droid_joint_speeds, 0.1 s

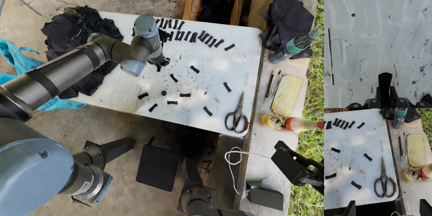R joints -72 -54 -113 -77 81 17, 377 -368 404, 45 -1 -89, -2 -100 0, 88. L joints -98 -121 -94 -55 91 -13, 621 92 37, 0 0 -100, 9 -100 0, 16. Camera 358 -104 724, 6 16 -99, 30 -94 -13

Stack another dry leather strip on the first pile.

[0.00, 0.00, 0.00, 0.00, 0.00, 0.00, 0.00, 0.04, 0.47, -0.64, 0.14, 0.00, 0.95, 0.92]
